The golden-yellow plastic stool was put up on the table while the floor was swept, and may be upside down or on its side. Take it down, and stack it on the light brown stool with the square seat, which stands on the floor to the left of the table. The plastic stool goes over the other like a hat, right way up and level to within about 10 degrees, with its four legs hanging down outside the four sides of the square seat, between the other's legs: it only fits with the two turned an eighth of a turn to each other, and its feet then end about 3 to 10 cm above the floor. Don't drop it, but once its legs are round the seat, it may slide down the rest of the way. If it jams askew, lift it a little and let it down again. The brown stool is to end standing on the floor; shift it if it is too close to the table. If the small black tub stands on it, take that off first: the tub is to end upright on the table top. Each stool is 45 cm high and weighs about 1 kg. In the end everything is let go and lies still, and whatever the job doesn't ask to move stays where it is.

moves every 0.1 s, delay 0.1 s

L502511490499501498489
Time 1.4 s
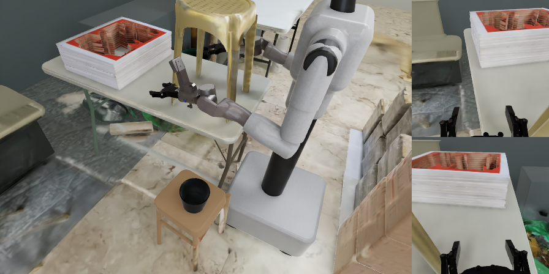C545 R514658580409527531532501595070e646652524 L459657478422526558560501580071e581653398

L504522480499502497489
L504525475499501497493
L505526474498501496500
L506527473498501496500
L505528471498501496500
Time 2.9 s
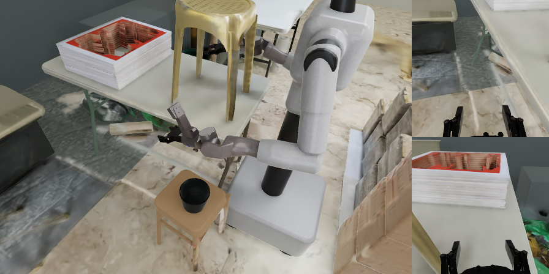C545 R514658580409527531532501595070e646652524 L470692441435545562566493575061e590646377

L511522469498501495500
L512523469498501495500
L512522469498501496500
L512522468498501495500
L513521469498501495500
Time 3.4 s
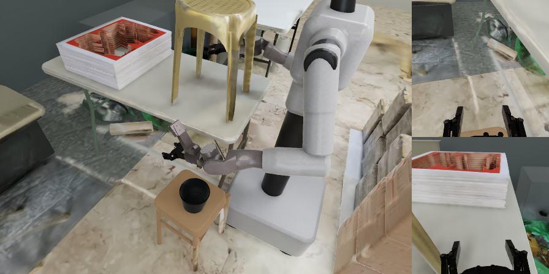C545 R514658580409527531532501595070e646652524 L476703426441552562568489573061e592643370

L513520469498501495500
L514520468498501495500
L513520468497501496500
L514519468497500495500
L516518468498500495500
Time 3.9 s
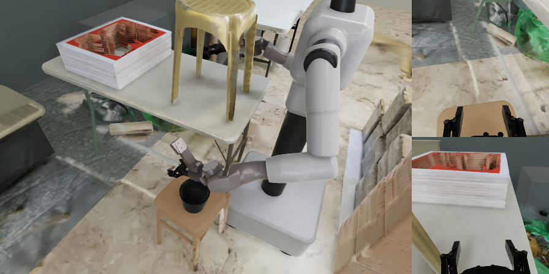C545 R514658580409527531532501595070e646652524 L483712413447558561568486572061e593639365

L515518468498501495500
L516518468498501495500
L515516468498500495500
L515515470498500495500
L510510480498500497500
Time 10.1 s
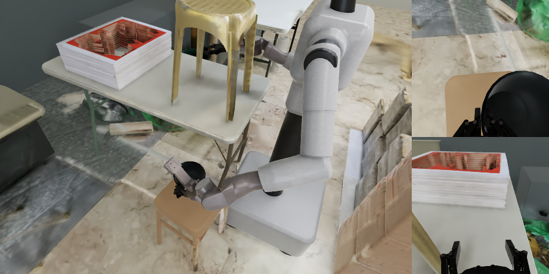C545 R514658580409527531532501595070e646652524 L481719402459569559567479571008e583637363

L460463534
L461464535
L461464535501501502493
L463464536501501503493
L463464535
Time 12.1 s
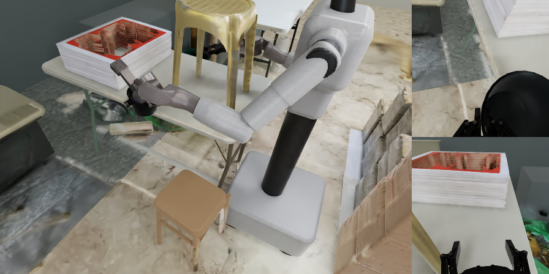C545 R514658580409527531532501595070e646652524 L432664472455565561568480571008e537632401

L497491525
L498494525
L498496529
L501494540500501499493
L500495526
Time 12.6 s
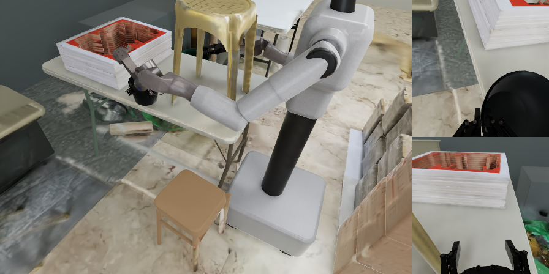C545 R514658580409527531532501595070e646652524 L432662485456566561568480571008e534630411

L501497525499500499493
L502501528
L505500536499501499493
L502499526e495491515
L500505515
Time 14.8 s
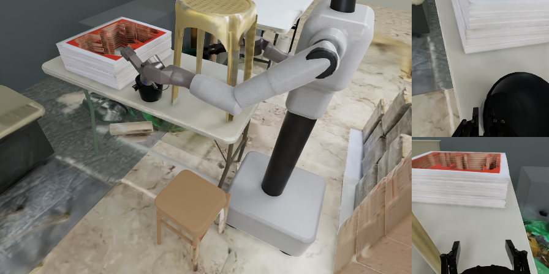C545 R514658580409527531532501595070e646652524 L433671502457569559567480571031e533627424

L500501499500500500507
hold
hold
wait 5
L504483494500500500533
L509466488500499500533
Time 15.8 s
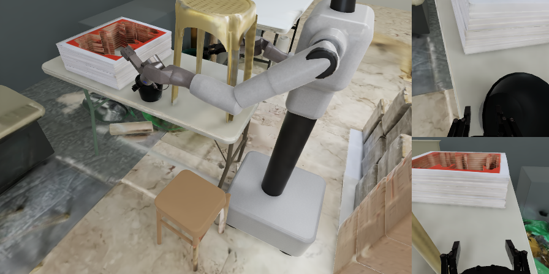C545 R514658580409527531532501595070e646652524 L435668501458569559567480571057e533628422

L509452483501499501522
L511450481501500502505
L508475474502499504500
L506500469503498505500
L507518463502497504500
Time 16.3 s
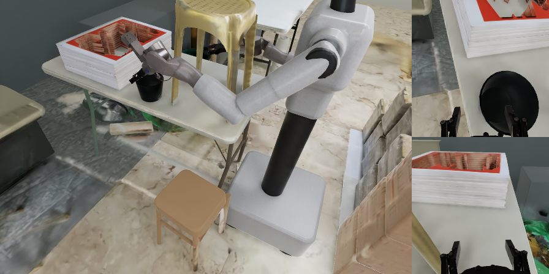C545 R514658580409527531532501595070e646652524 L439655490454566560567482572069e537633414

L507520467501497504500
L509523471501497503500
L510526473500497502500
L507519481e512507481
L508519483499498500500e512506482
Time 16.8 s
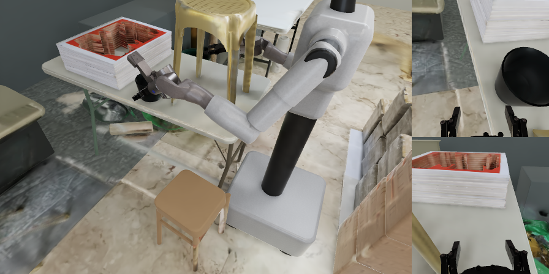C545 R514658580409527531532501595070e646652524 L442666477448563558564483575069e548642403

L510522480499498501500
L514528476499497500500
L509519482
L510518484499498500500
L512521481499497501500
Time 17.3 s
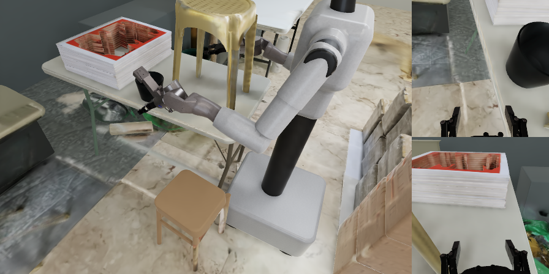C545 R514658580409527531532501595070e646652524 L447675469445563556562485577069e555645396

L516528477498497499500
L512519484
L511517485498497500500
L514520482498496501500
L519527480499497499500
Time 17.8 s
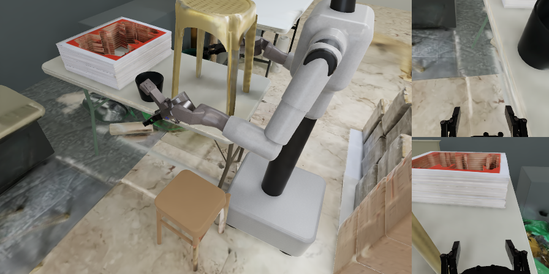C545 R514658580409527531532501595070e646652524 L453686459443564551558488581069e564648391

L514519486e515502489
L514518486499498499500
L517520484498497500500
L522526482498496499500
L515518488499498499500
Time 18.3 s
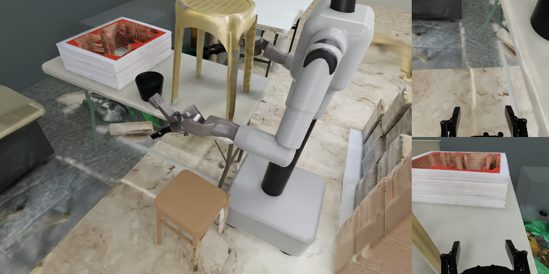C545 R514658580409527531532501595070e646652524 L462698451441566546554489584069e574649387

L516517488499498499500
L519519485498497499500
L525526483498496498500
L517517489
L518516489499498499500
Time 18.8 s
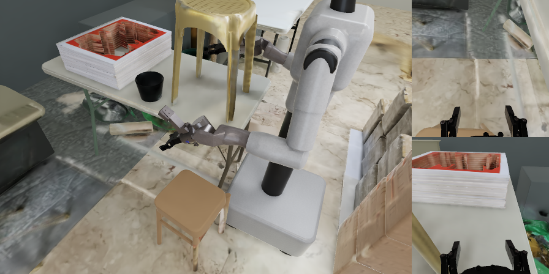C545 R514658580409527531532501595070e646652524 L471708445441569542550490586069e584650384

L520517486498497499500
L526523484498497498500
L518516489
L519515488499497499500
L522517486498496499500
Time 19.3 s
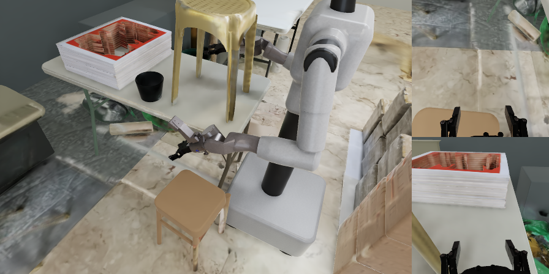C545 R514658580409527531532501595070e646652524 L480715439440570538547492588069e593649382

L528522484498496498500
L519515489
L520514489499498499500
L523516486498497499500
L529521483498496498500
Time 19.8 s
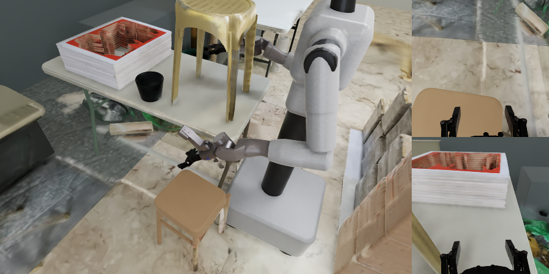C545 R514658580409527531532501595070e646652524 L491724432440572533542494590069e601647381

L520514489499497498500
L521514489498497498500
L524515486498497499500
L531519485498497498500
L522514489499497498500
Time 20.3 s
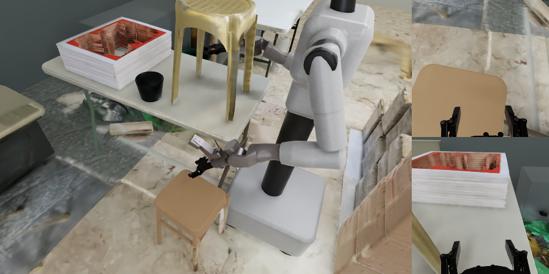C545 R514658580409527531532501595070e646652524 L503732425439575528538496593069e610644381

L522513490499497498500
L526514488498497498500
L533519486498496497500
L523513491499497498500
L524513493499498498500
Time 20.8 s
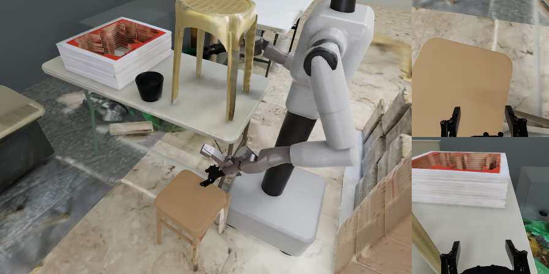C545 R514658580409527531532501595070e646652524 L515739420441577523533497595069e617641380

L527514492498497498500e510493496
L535519490498496497500e511492496
L525513494
L524514495499498498500
L528516497499497497500
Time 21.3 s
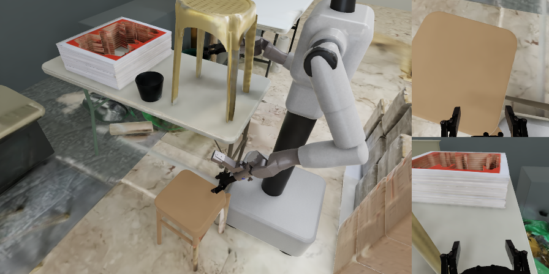C545 R514658580409527531532501595070e646652524 L527745416441579518528499596069e621639380

L536519497498496496500
L525513498499497498500e503497497
L523515501500498497500e499499496
L525519502499498497500
L529522503498497497500
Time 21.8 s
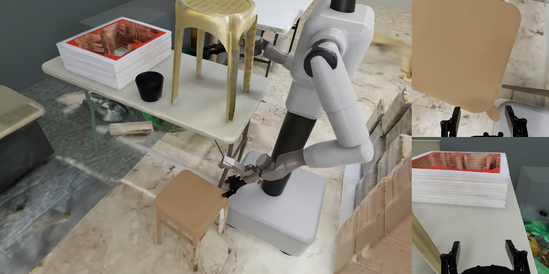C545 R514658580409527531532501595070e646652524 L541753415444582514523499597069e623638381

L521516504499498497500
L514515506500498498500e493505500
L509515507500498498500e489506499
L509515508
L506511506500499499500
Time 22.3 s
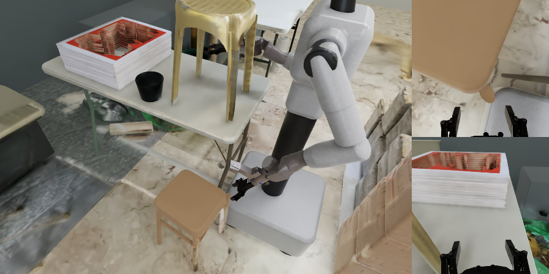C545 R514658580409527531532501595070e646652524 L549762417447584511520500598069e622640383

L506509504
L504507505500499499500e492504499
L503506504e491504497
L501505504499500499500
L503506503
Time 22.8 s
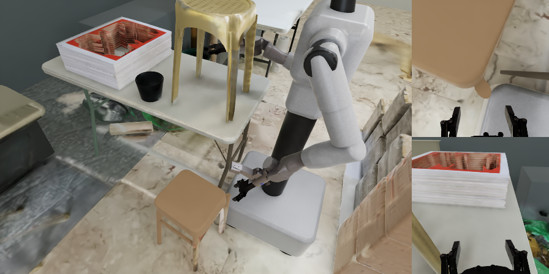C545 R514658580409527531532501595070e646652524 L552765419449585510519500598069e620641384

L503506504
L502504503
L500501502e494501496
L499500502e494501495
L498500501
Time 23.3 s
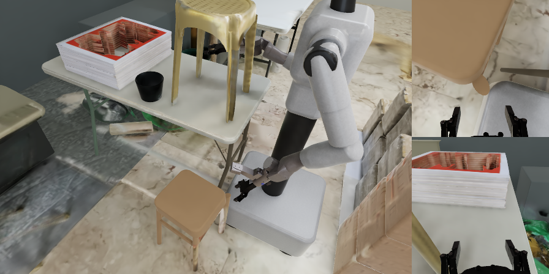C545 R514658580409527531532501595070e646652524 L553767419449586509518500598069e619642384

L498499501
L498499500
hold
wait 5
L493512502500495500500
L487523502500491500500
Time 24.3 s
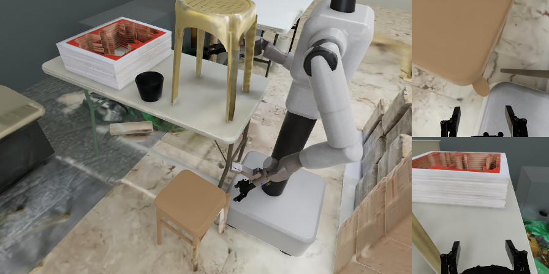C545 R514658580409527531532501595070e646652524 L552769419449586508516501599069e617644386

L489517503500494500500
L490515502500494501500
L490518501500493501500
L490518503501493500500e477511515
L493510502501496500500e482507505
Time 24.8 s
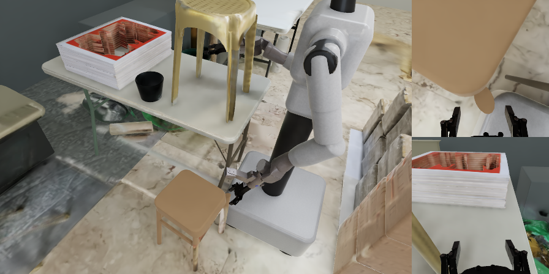C545 R514658580409527531532501595070e646652524 L546778420448585502502500600069e609649395

L494508502499499501500
L496509501499498501500
L496509502500497500500
L496508502501497500500
L496507501500497500500
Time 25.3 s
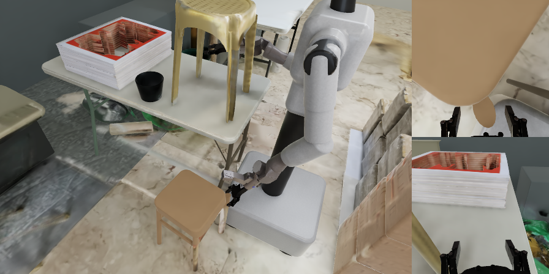C545 R514658580409527531532501595070e646652524 L544782420447585499499500600069e603652399

L497507501500497500500e486503506
L497506502e486503506
L496505502500500501500
L498503501
hold
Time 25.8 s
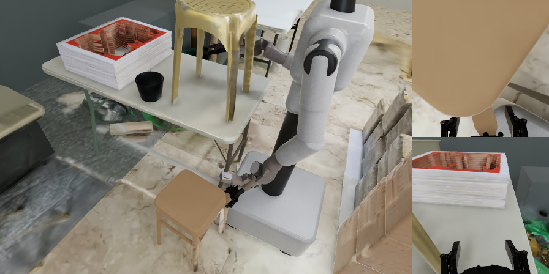C545 R514658580409527531532501595070e646652524 L542784421447585498496500600069e598653402

hold
hold
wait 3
L500500500500500500460
L500500500500500500460
L500500500500500500460
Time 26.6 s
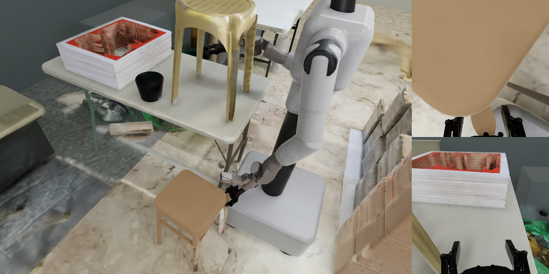C545 R514658580409527531532501595070e646652524 L542784421447585498495500600039e598653402

L500500500500500500461
L500500500500500500471
L500500500500500500471
L500500500500500500471
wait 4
L499496498496500499490
L498493495492501499490
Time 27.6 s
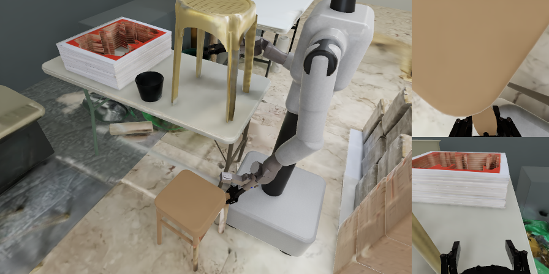C545 R514658580409527531532501595070e646652524 L543784420448585495495502600030e598653402

L497494498495501501490
L498497495498501501490
L499499490498502500490
L497499487
L496499486e495499486
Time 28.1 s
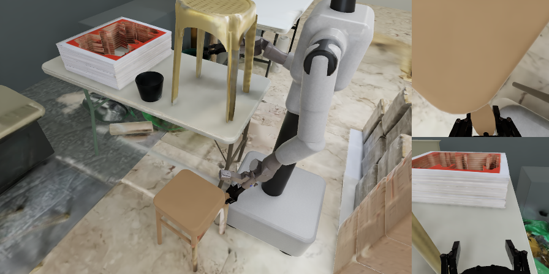C545 R514658580409527531532501595070e646652524 L541782419447585493497506600030e598653400

L496499485499502500490e495499485
L494498487498504501490
L494498487499503501490
L496498490
L496499489
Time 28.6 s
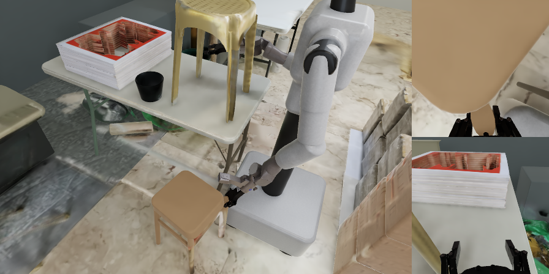C545 R514658580409527531532501595070e646652524 L540782414447585495501507600030e597652396

L495499489499501500490
L494499486
L494499486499502501490
L495499486
L495499485499502501490
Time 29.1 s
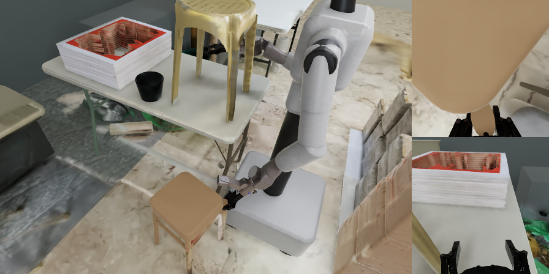C545 R514658580409527531532501595070e646652524 L539782410447585496503507600030e597652393

L494499485
L495499487
L496499488499501500490
L495499486
L494499485499502500490
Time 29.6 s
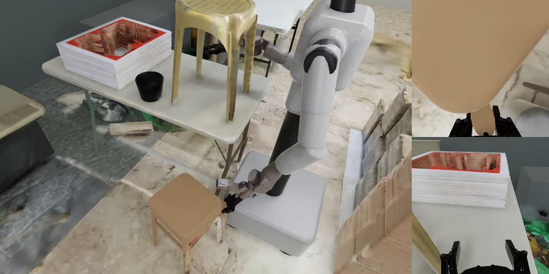C545 R514658580409527531532501595070e646652524 L537782406448585497506507600030e596651391

L494500486
L494500486499502501490
L495500486
L494499487
L494499489498501501490
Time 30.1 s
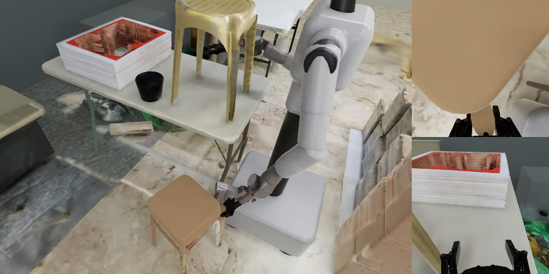C545 R514658580409527531532501595070e646652524 L536783402448585499509506599030e595651389

L494501490500501501490
L494503490502501500490
L495504491503501500490
L494502495
L500500500
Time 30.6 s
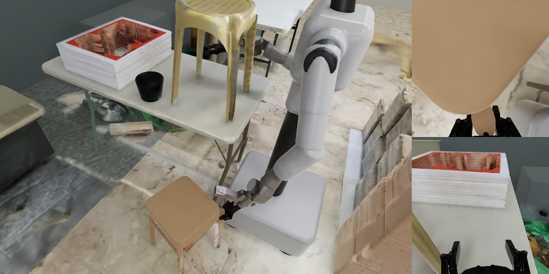C545 R514658580409527531532501595070e646652524 L535783400447585502510504599029e593651388

L500500500
hold
L499498502
hold
hold
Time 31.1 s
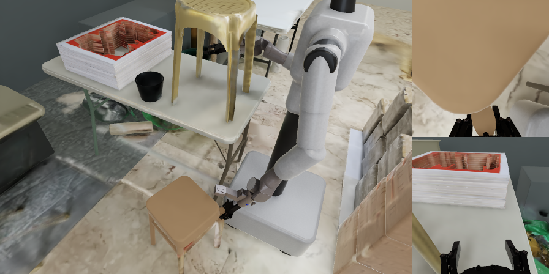C545 R514658580409527531532501595070e646652524 L535783400447585502510503599029e594651388

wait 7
L500500499500500500528
L500500499500500500528
L500500499500500500524
L501501500500499500507
hold
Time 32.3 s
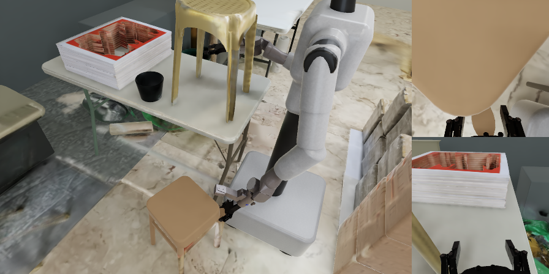C545 R514658580409527531532501595070e646652524 L535783400447585502510504599056e594651387

hold
hold
hold
hold
hold
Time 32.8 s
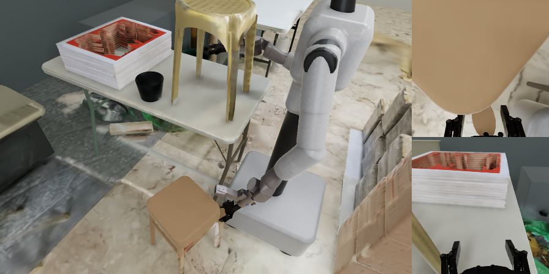C545 R514658580409527531532501595070e647652526 L535783400447585502510504599056e595650386

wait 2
R506485497502493501460 L505491500
R512471495503487502460 L509483500501501500500
R517460496505485502460 L516478500
R517459492505484502462 L519476500499501499500
R517457489505484503474 L522470500
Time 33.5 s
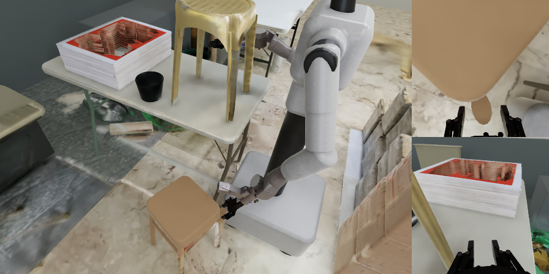C545 R519644575403523511510497599010e653649534 L539775401447585502510504599056e601645378

R518458487506484502491 L523466498501500500500
R519457485506484502500 L518458491507500504500
R519456484506483502500 L512451488513501508500
R521456482506483502500 L507447484514502510500
R522455482506484502500 L506447486514502510500
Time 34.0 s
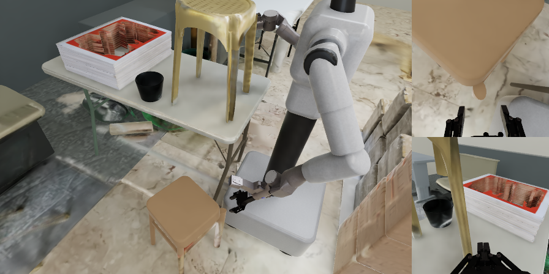C545 R528623566404520482479489597000e660641547 L545753398439578515511489599056e613631363

R523455481506485502500 L505447489513502511500e519463478
R523455480506485502500 L505447489513502512500e519466483
R524456479507484502500 L503446492512502513500
R525457479507485503500 L501446493511502513500
R515474490504492502500 L498453499509503512500
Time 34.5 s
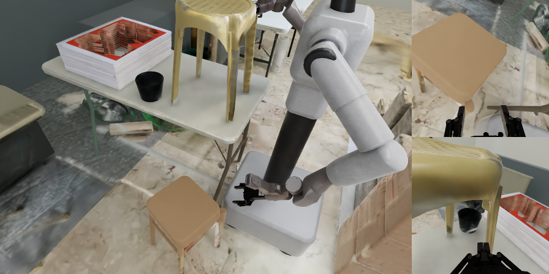C545 R540602554412519456453479586000e662634557 L545725395424555534519469593056e620616354

R505491498 L497461500506503511500
L497465502506503510500
L495466505505503510500
L493466508504503511500
Re504496503 L492466510504503511500
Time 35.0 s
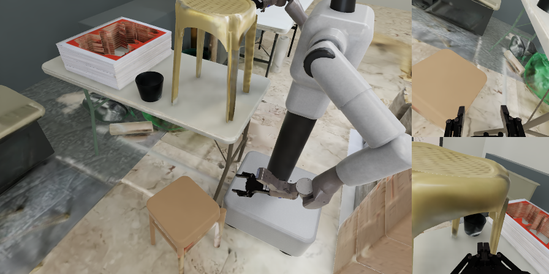C545 R542599554413519455452477585000e662632559 L542706397417535543531464588056e623609352

Re504495503 L492468511503503511500
L490468514502504512500e512501508
L490470515502504512500e514504511
L487472514500502512500
L485473518499503513500
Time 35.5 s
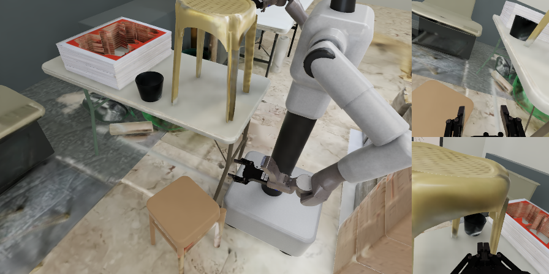C545 R542599554413520455452478585000e663631559 L537691404415516549543470585056e626610354

L483473520500503512500
L482475521499503512500
L481476524498504512500e510515517
L480477524497504512500e510518520
L479478523496503512500
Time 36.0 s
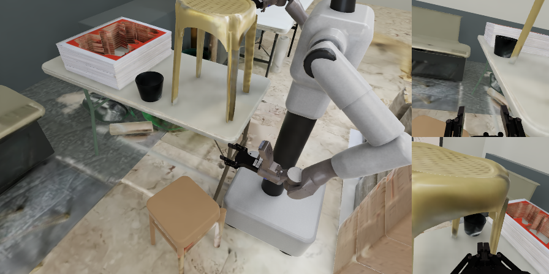C545 R542599554413519455452477585000e663631560 L529679415417499556555483582056e628616360

L479480525496503511500
L480481527496503511500
L487487517498502507500
L486488517497502506500
L484487523495503508500
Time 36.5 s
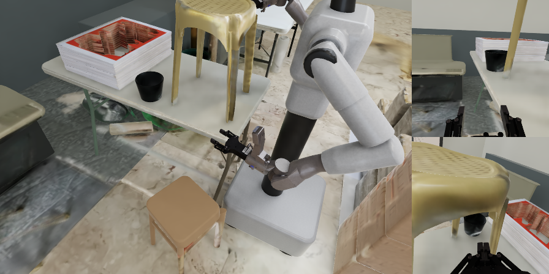C545 R542599554413519455452477585000e663631560 L521672426421491560561498579056e628624366

L480481528495504510500
L486488517497502506500
L486488517496502506500e496512509
L484488524494504507500
L480481528494505508500
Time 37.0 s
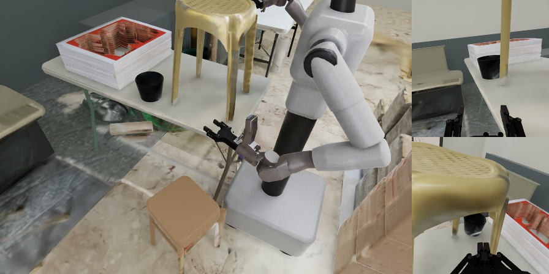C545 R542599554413519455452477585000e663631560 L514665438426486566565514575056e625630370

Re503496502 L487487517496503505500
Re503496503 L487487517496503505500
L485487523494505506500
L481480529493506508500
L488486519496504505500
